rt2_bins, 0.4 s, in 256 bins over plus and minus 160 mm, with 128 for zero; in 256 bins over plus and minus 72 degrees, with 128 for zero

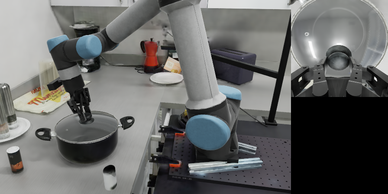R 498 -21 159, -27 0 -96, 0 -100 0, 43. Camera 98 818 622, 18 -90 -40, -98 -19 0

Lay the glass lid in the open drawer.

0 119 113 160 127 128 128 246
